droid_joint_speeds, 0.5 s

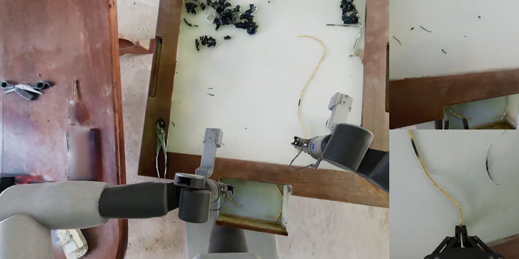R joints 32 63 -63 -112 144 9 -75, 296 -250 27, 0 0 -100, -56 -83 0, 2. L joints -59 31 99 -117 -146 10 68, 196 -3 51, -11 -21 -97, -16 -96 23, 24. Camera 299 -23 723, 12 14 -98, -8 -99 -15

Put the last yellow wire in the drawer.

[0.07, 0.08, -0.07, 0.01, -0.19, 0.69, 0.16, 1.00, -0.18, 0.12, -0.15, 0.21, 0.01, 0.79, -0.17, 0.73]
